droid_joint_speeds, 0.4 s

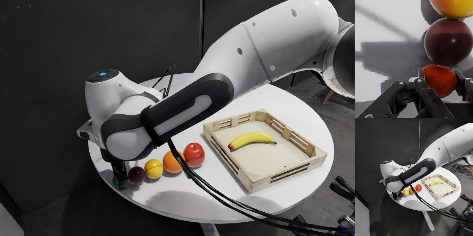R joints 22 73 23 -53 -26 126 -36, 656 451 19, 6 5 -100, -98 17 -5, 42. Camera 199 536 531, 69 -45 -56, -56 -82 -3

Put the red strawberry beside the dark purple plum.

[0.00, 0.00, 0.00, 0.00, 0.00, 0.00, 0.00, 0.97]
